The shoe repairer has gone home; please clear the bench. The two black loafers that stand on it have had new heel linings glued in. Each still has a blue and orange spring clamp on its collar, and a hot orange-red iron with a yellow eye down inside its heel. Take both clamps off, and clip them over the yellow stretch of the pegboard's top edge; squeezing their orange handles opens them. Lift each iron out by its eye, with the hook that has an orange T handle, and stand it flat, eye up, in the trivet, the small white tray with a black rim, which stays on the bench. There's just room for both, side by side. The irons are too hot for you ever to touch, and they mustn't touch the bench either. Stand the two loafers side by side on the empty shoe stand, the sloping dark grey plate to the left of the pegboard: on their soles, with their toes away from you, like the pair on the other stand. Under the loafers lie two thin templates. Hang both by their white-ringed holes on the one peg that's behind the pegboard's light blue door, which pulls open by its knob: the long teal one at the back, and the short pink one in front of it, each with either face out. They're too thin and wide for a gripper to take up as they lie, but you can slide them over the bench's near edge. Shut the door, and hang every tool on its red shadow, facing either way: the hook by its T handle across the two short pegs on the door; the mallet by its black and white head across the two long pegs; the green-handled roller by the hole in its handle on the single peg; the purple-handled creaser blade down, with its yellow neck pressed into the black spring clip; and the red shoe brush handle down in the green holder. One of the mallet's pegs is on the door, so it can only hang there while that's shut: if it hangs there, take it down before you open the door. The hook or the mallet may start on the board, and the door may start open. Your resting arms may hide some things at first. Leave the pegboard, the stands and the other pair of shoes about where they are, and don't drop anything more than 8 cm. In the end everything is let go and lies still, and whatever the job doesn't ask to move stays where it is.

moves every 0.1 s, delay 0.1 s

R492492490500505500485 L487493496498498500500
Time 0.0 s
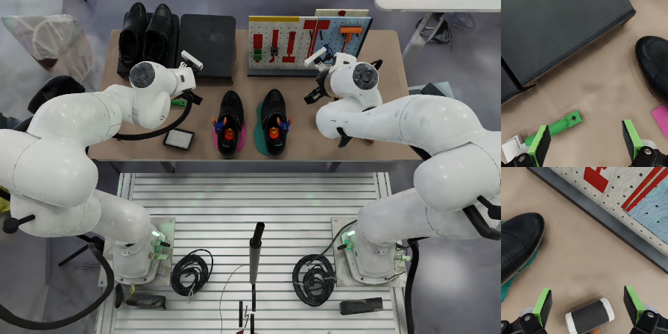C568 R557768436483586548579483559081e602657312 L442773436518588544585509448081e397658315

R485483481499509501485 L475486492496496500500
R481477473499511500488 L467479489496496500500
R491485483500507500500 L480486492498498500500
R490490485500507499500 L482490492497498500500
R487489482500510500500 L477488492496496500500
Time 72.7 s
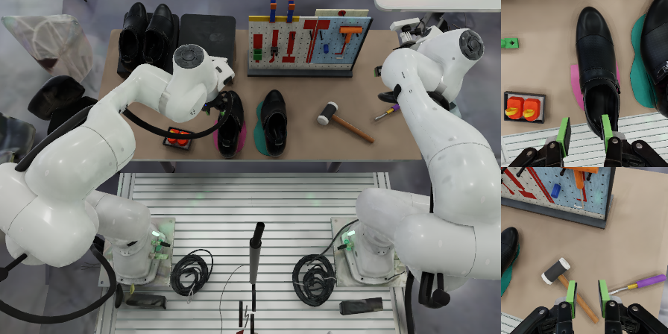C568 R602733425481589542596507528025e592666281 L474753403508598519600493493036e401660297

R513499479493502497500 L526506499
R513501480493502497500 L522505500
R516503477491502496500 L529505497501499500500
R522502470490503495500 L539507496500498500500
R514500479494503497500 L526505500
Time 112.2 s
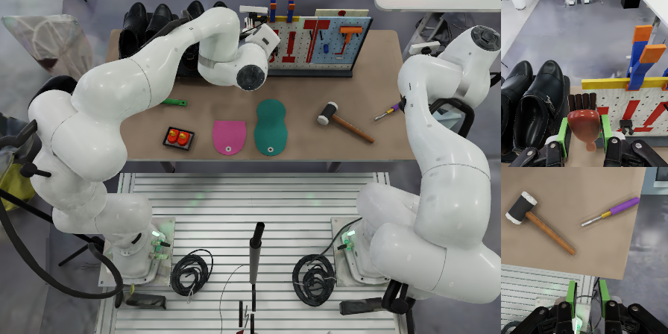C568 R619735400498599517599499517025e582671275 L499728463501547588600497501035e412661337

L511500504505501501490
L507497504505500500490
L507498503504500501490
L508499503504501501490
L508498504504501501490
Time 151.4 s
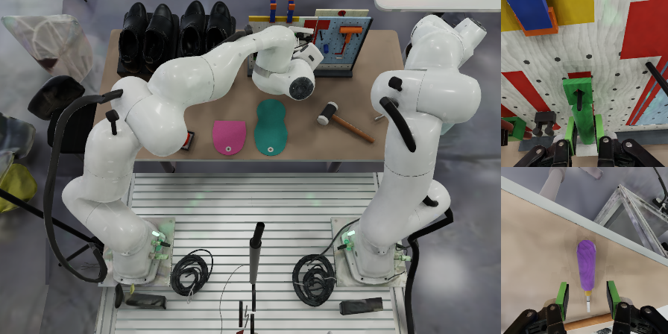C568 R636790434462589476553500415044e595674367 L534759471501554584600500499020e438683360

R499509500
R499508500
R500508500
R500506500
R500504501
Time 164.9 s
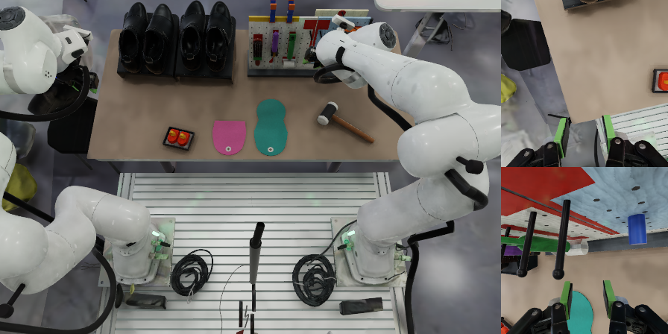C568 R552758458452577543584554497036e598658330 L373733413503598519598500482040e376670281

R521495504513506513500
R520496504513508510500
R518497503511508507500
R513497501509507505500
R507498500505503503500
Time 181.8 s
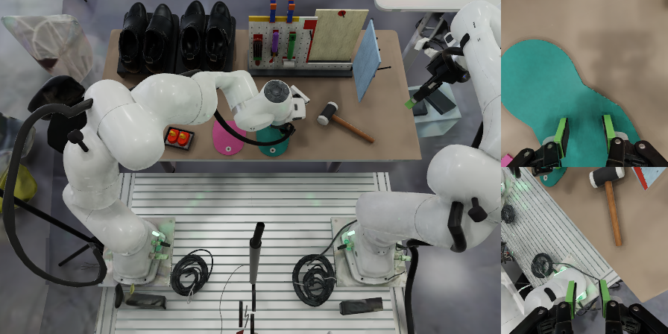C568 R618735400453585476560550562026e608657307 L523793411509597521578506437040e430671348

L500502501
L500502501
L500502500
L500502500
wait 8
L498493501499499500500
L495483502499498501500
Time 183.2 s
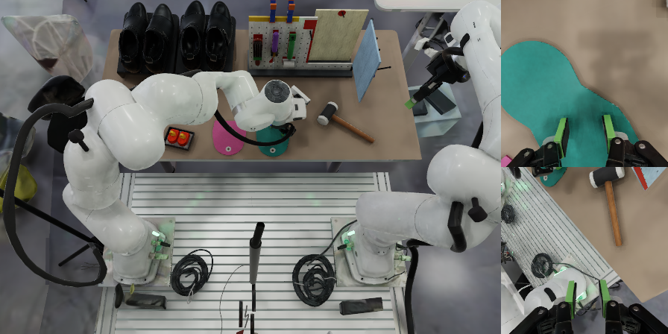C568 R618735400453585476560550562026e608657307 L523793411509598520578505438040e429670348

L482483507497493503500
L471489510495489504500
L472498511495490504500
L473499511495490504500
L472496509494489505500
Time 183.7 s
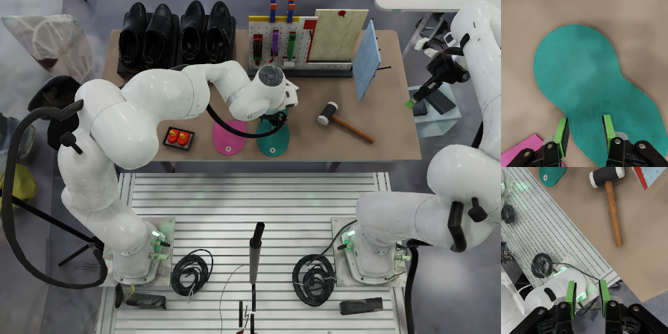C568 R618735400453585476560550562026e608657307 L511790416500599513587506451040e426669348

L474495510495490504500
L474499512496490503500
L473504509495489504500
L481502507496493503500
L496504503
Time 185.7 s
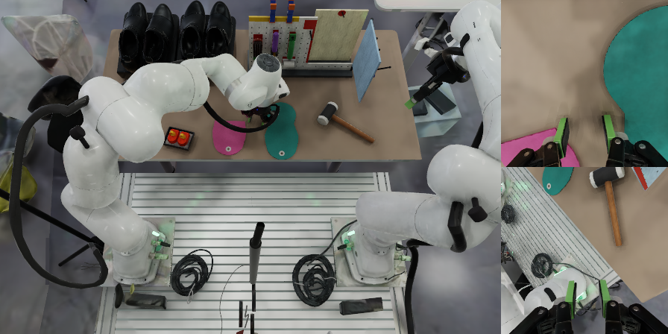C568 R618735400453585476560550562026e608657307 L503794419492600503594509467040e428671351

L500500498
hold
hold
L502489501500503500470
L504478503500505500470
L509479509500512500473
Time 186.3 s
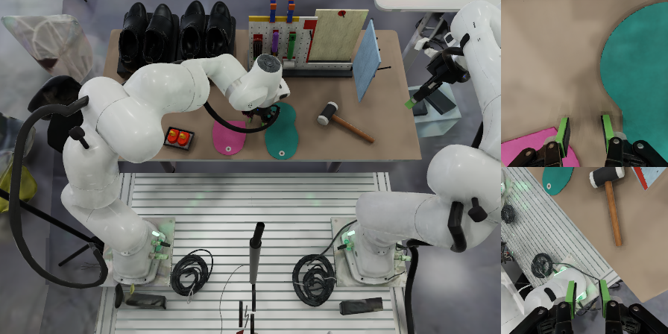C568 R618735400453585476560550562026e608657307 L504791419492600504593509463029e428672352

L511489513500517500482
L513501516500518500490
L514501518500518500500
L515496517500518500500
L514496515500519500500
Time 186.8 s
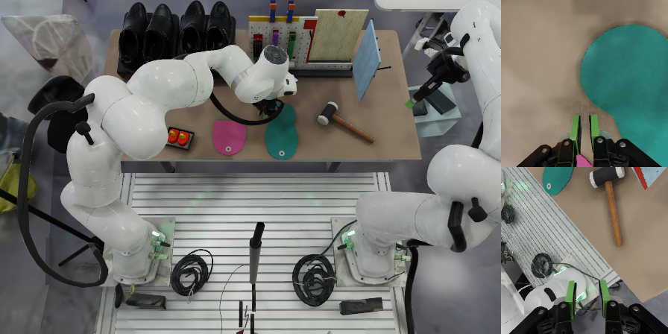C568 R618735400453585476560550562026e608657307 L510789426494600506575509435010e430674355

L514497516500519500500
L513497516500518500500
L513497517500518500500
L514497516500518500500
L514497516500518500500
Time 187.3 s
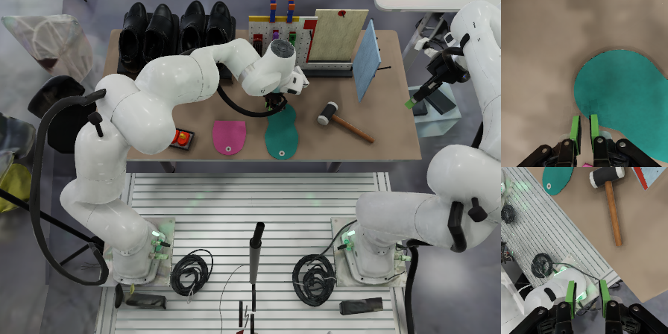C568 R618735400453585476560550562026e608657307 L517789434496600508548509413010e433679360

L513497516500518500500
L513497516500519500500
L513497516500518500500
L508497511500510500500
L507497509500509500500
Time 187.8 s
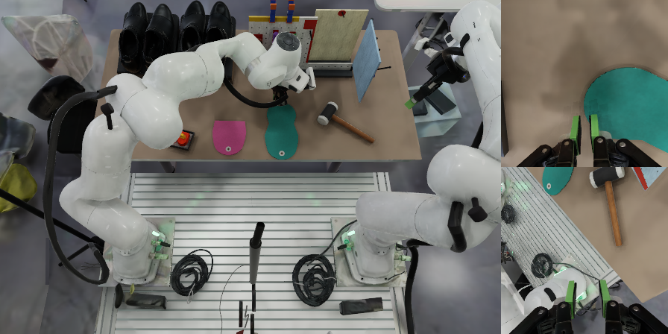C568 R618735400453585476560550562026e608657307 L523789441499600509521509403010e435684365

L507496509500512500500
L509497511500511500500
L505498508500506500500
L504500505500504500500
L503501504500504500500
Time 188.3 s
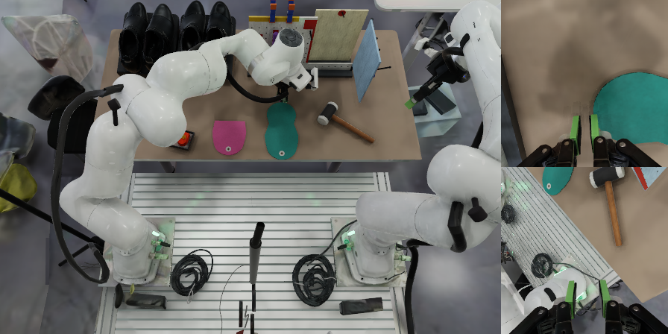C568 R618735400453585476560550562026e608657307 L526789444500600509505509401010e437688367

L503503506500504500500
L503503506500505499500
L504502506500505499500
L502500504
L501499503
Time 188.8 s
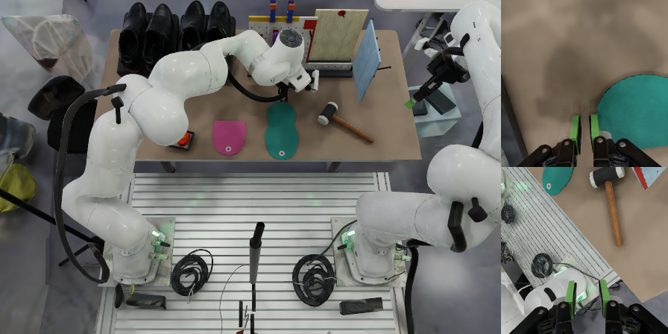C568 R618735400453585476560550562026e608657307 L527792445501600509498509400010e437689369

L501497502
L500497502
L500497502
L500497502
L500498501
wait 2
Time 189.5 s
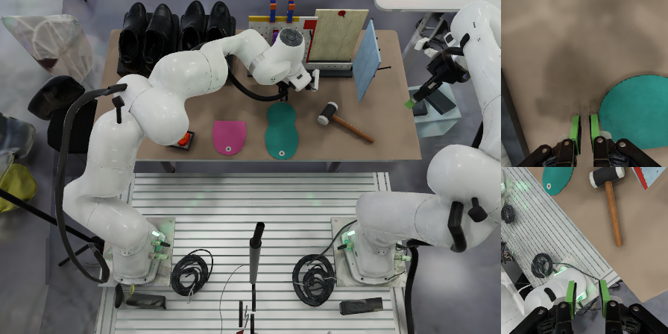C568 R618735400453585476560550562026e608657307 L527791446501600509498509400010e437690369

hold
L500503501
L500506501
L500508502500501500500
L500505502
L500502501
L501502501
L501503500
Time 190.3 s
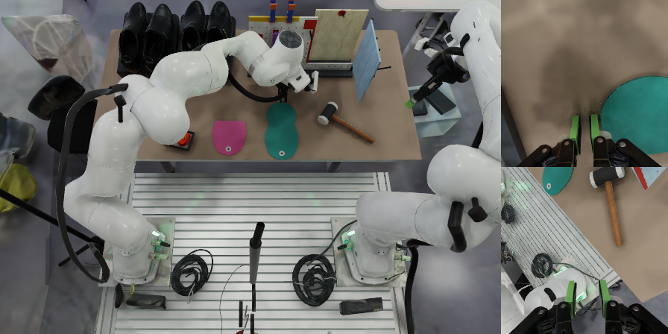C568 R618735400453585476560550562026e608657307 L527794446501600509497509400010e437691370

L501504500
L501503500
L501503500
L501503500
L501503500
L500503500
L500503500
L500503500
L500503500
L500503500
L500503500
L500503500
L500503500
L500503500
L500501500
L500499500
L500499499
L500499497
L500499493
L499499490
L499499488
L498499488
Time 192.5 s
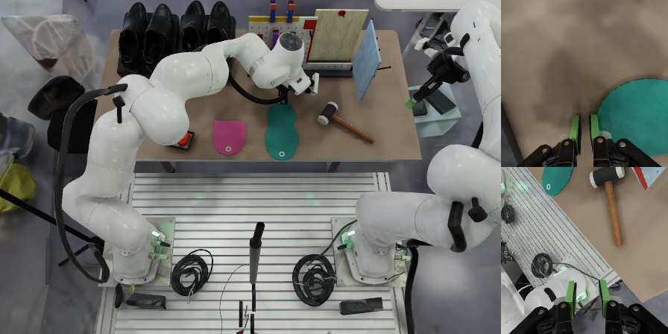C568 R618735400453585476560550562026e608657307 L527794443501600509497509400010e437689369

L498499487
L498499487
L499499488
L499499490
L499499491
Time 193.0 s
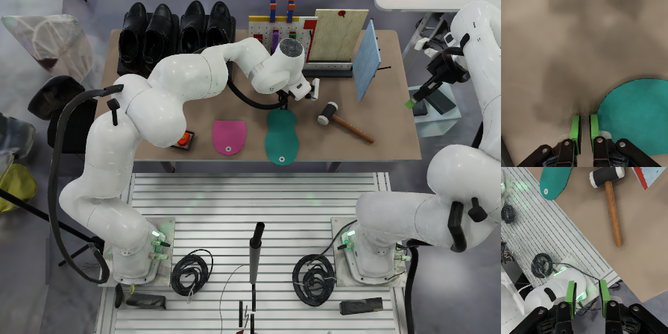C568 R618735400453585476560550562026e608657307 L527794438501600509497509400010e436687367

L498499491
L498499491
L498499491
L499499494
L499499497
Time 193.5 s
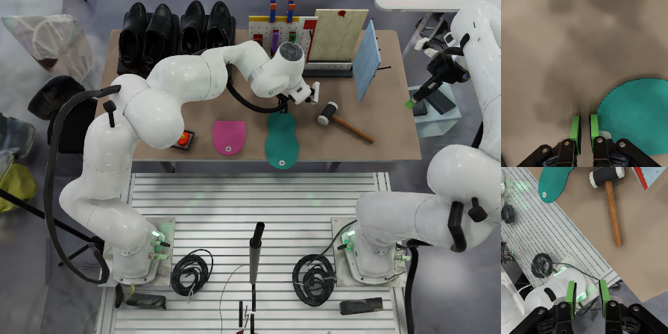C568 R618735400453585476560550562026e608657307 L527794435501600509497509400010e436685365

hold
hold
hold
hold
hold
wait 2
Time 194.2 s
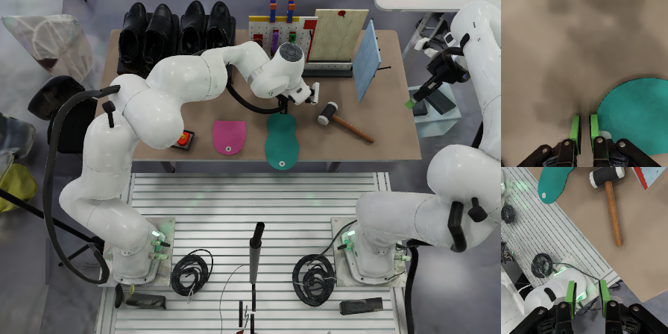C568 R618735400453585476560550562026e608657307 L527794435501600509497509400010e435684364

L497490501
L494481502
L479483499
L468494494
L464503492
L467501493
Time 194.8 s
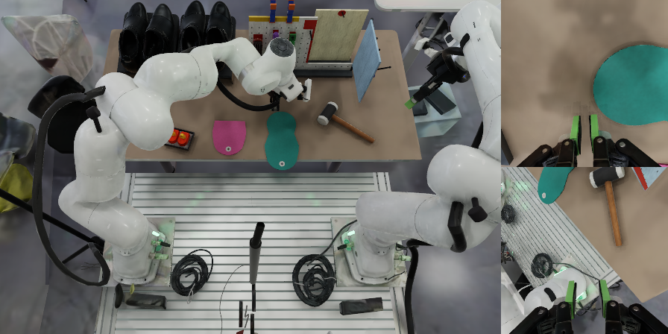C568 R618735400453585476560550562026e608657307 L515789434501600509498509400010e429677360

L467499493
L466500493
L466501493
L467500493
L467499493
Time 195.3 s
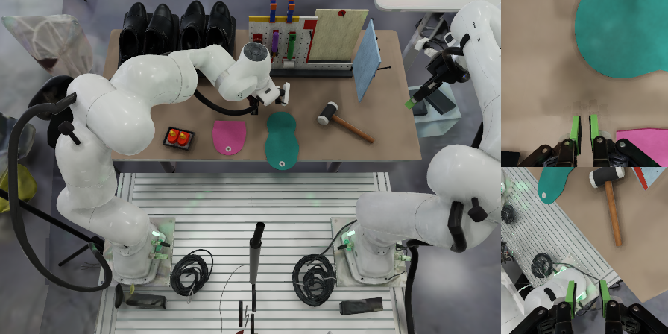C568 R618735400453585476560550562026e608657307 L498789430501600509498509400010e420669353

L467499494
L470500494
L476500495
L481500496
L490500498
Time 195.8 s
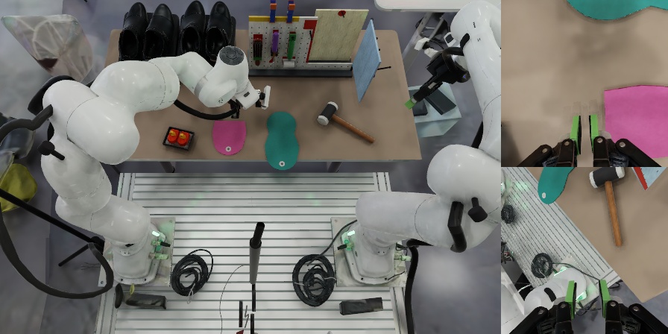C568 R618735400453585476560550562026e608657307 L483789427501600509498509400010e415665346

L493504499
L495507499
L493508499
L494506501
L496505501
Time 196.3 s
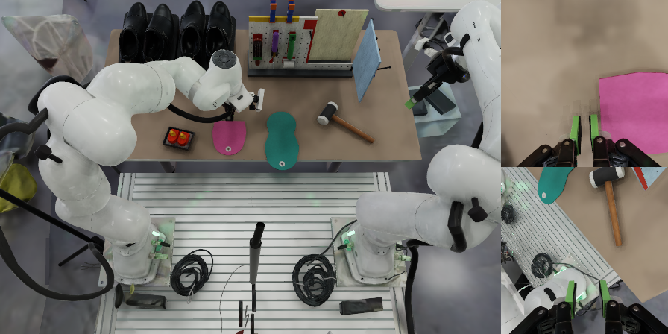C568 R618735400453585476560550562026e608657307 L479792426501600509498509400010e414664345

L498506501
L500507501
L501506501
L501505501
L501502501
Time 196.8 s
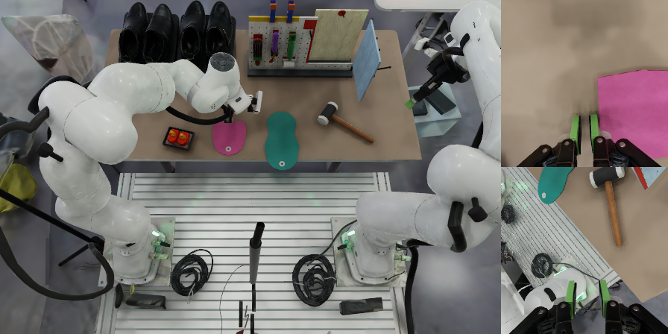C568 R618735400453585476560550562026e608657307 L478794426502600509498509400010e414664346

L501502501
L501502501
L501502501
L501502501
L501502501
L501502501
L501502501
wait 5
L500500500
L500498500
L500498498
L500498496
L499498491
L499498486
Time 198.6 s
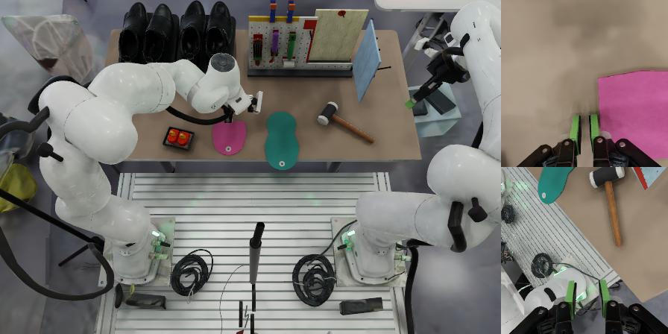C568 R618735400453585476560550562026e608657307 L479794425501600509497509400010e414664345

L499498485
L500498486
L500498488
L500498487
L499498486
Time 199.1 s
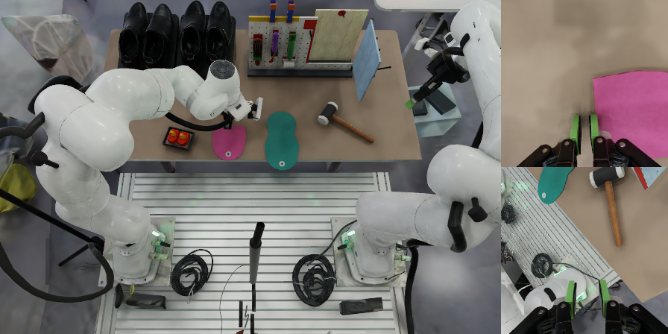C568 R618735400453585476560550562026e608657307 L478794419501600509497509400010e413663341

L499498486
L499498488
L500499490
L500498492
L500498492
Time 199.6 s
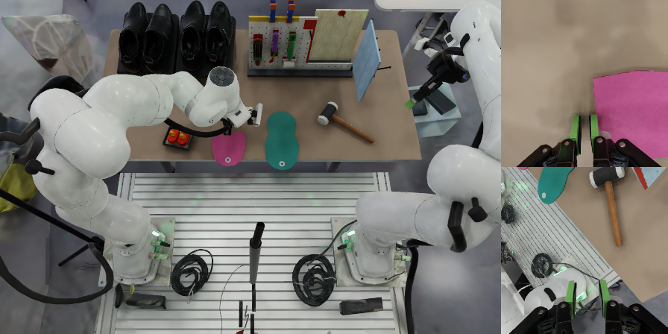C568 R618735400453585476560550562026e608657307 L478794413501600509497509400010e412662337

L499498491
L499498491
L500498493
L500498497
hold
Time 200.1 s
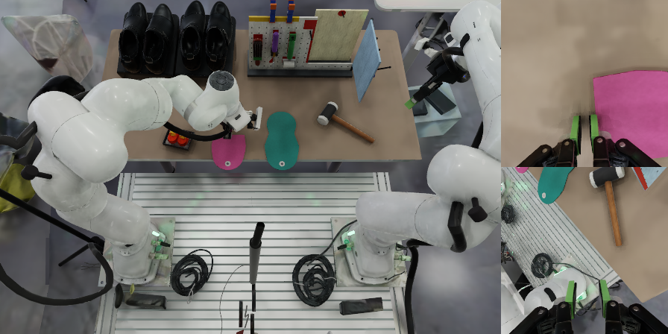C568 R618735400453585476560550562026e608657307 L478794410501600509497509400010e412661335

hold
hold
hold
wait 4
R492502493496499493510 L499488501
R483504487492497486510 L499476503
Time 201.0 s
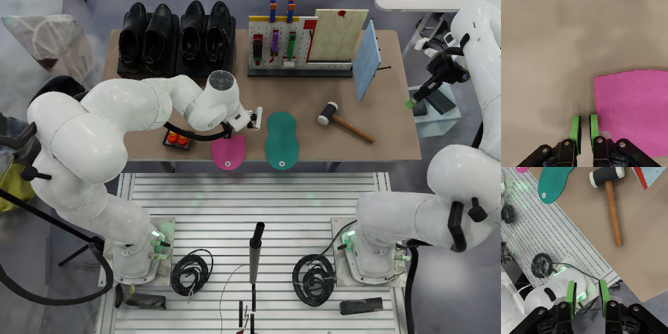C568 R618736399456586474562550561028e608658306 L478793410502600509497509400010e411660333

R478503486492496484508 L497465502
R483502488494498487500 L495464500
R490503488495499489500 L494467499
R487503488495498488500 L490468501500498500500
R485502488494498488500 L487469501500496500500
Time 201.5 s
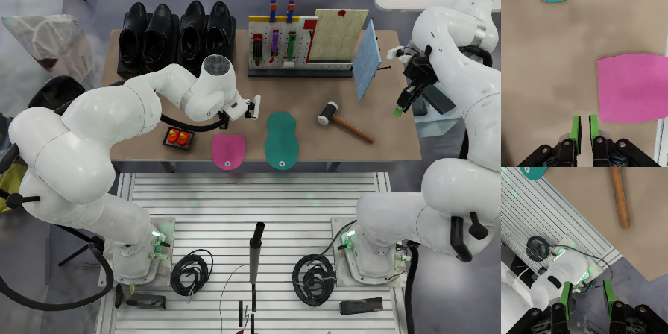C568 R609737393480590462570540559036e605658304 L475775411501600510499510400010e407658322

R486502488494499489500 L485470500500496500500
R492501496494500493500 L479476500500493499500
R496499503494500497500 L472481501500490498500
R499496507494501499500 L468485502501489498500
R494499505496499494500 L468487501501488499500
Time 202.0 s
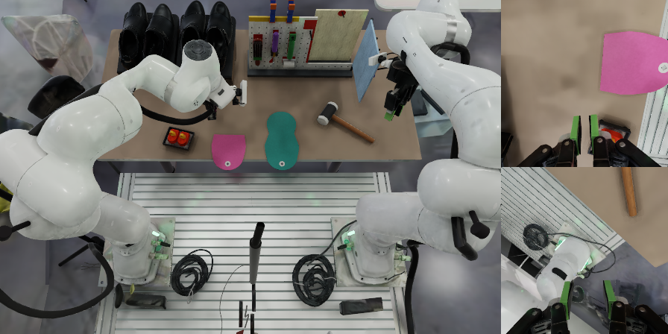C568 R605738392491588453574538556036e604657306 L463762412502599511514510401010e401658310

R489503501498497490500 L468488500500487499500
R487505499499496489500 L470491501500488498500
R489507497500497489500 L470490502501488498500
R489507495500497487500 L469490500501487499500
R486507494501496487500 L469490500500488499500
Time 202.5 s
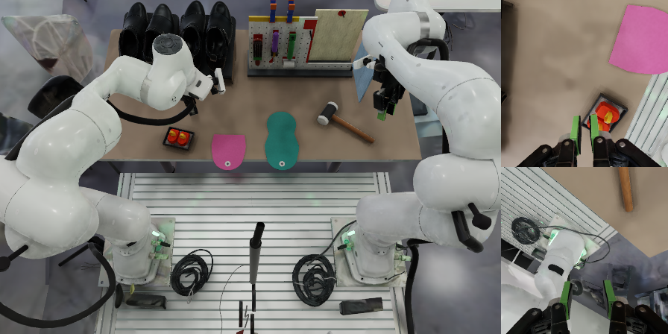C568 R599740391511586451577523559036e602657309 L446757412502599512537510408010e397660299

R486507494501496488500 L469489501500488498500
R488507493501497488500 L469489502501488498500
R487507494501496488500 L470490501501489499500
R486508495502496488500 L469490500501488499500
R487508495503496487500 L468490502500487498500
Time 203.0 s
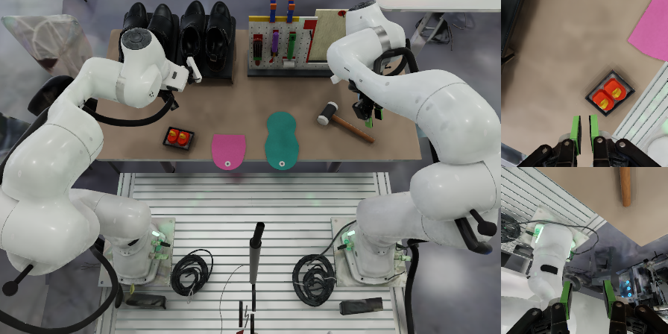C568 R592743388534583455575505565036e600657309 L431751412503599513556510418010e396662291

R487509495503495488500 L468490502500488498500
R486509494504495489500 L468490501500488499500
R487509495505495489500 L469489501501487499500
R487509495505495489500 L469489501501488499500
R486510495506494490500 L468490501501488498500
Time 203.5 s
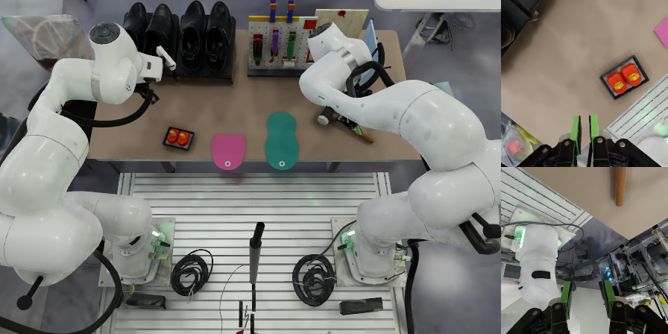C568 R584747385555577466567484572036e598657308 L414746412503599515574508433010e396664285

R488510496507494491500 L468490502500487498500
R488510495507494491500 L468490502500489499500
R487509494507494491500 L468489501500489499500
R487510496508493492500 L468489501500487498500
R488510496508493492500 L468489501500488498500
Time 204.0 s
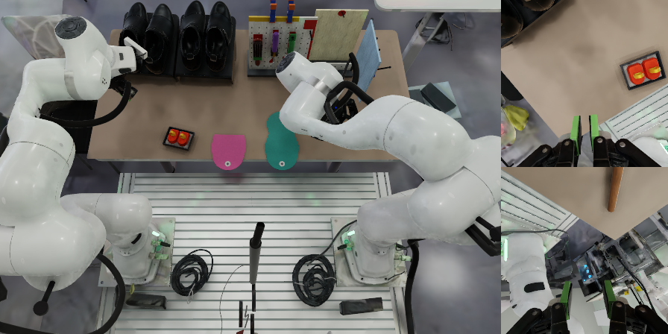C568 R577752383569570483555464576036e596657307 L397741412504599516587505452010e398666283

R488511495508493493500 L469489502500488499500
R487511495509493493500 L469489502500487499500
R488511496509493494500 L468490502500488498500
R488511495509493494500 L467490502500488498500
R487511496509492495500 L468490503500487498500
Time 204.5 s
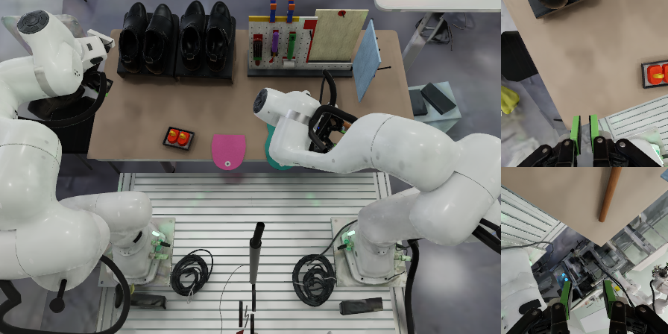C568 R571757381578563504540446575036e594658306 L381735412504598518596501472010e400665283

R487511495509492495500e493501497 L469490503500488499500
R485513494511490496500e494502494 L482494502500494500500
R483515495513488496500 L495499501
R481518493514487497500
R481519493514487499500
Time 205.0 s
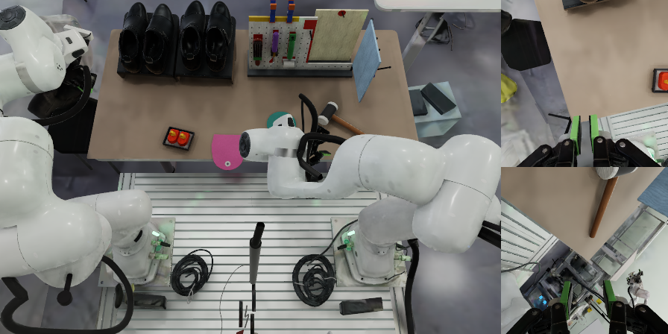C568 R561764377578553533520429567036e592658304 L374732412503598519598500482010e401665284

R481518496513486500500
R482518495513486501500
R482519494513486502500
R481520495512485502500
R481521494512485503500
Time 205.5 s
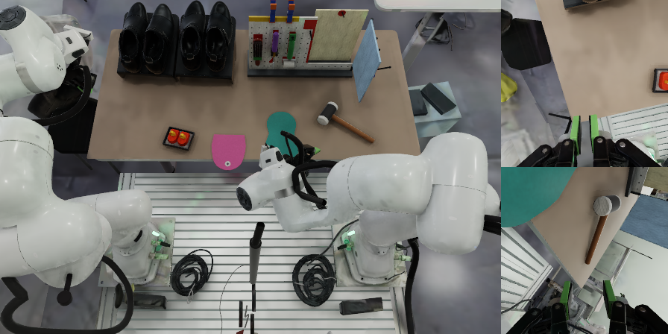C568 R551773374563544564507415552036e589659307 L373732412503598519598501482010e401665284

R481522494511485504500
R482522495510485505500
R482523495509485506500
R483521496508486506500
R486518496507488505500
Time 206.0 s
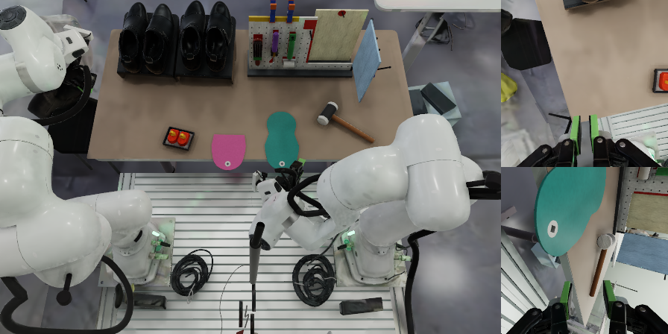C568 R540784371538536585503408538036e581660318 L373732413503598519598501482010e401665285

R489514497505490504500
R495507499503494502500
R496505500502496502500
R495506499503495502500
R495508498503495502500
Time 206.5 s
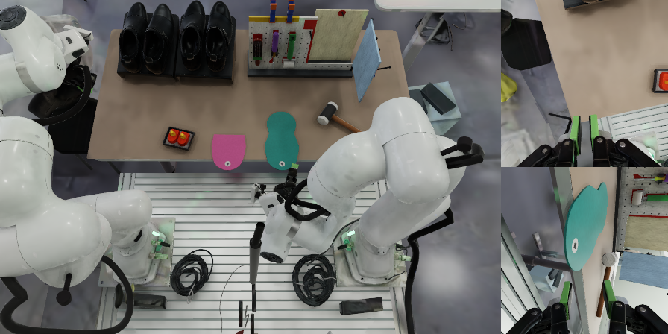C568 R536789369524533591504406533036e575663329 L373732413503598519598501482010e401665285

R497507500502496502500
R496505500502497502500
R496505499502496502500
R497506499502496501500
R498504501501497501500
